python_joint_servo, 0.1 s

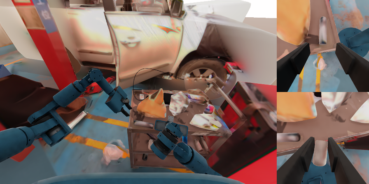R joints 126 -108 31 104 -19 -128 -118, 432 -177 834, 58 -20 -79, -28 -96 4, 24. L joints -141 -91 139 -78 -64 89 45, 530 60 853, -12 -55 -83, -98 22 0, 50. Torso joints 144. Base. Camera 58 1 1398, 77 -1 -63, 0 -100 1
right.servo_j([2.197, -1.887, 0.549, 1.813, -0.336, -2.237, -2.065])
right.gripper.move(0.024)
left.servo_j([-2.460, -1.589, 2.420, -1.359, -1.113, 1.545, 0.792])
left.gripper.move(0.050)
torso.move(0.144)
base.move(0.000, 0.000, 0.000)

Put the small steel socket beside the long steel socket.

right.servo_j([2.272, -1.891, 0.635, 1.695, -0.226, -2.107, -2.099])
right.gripper.move(0.000)
left.gripper.move(0.049)
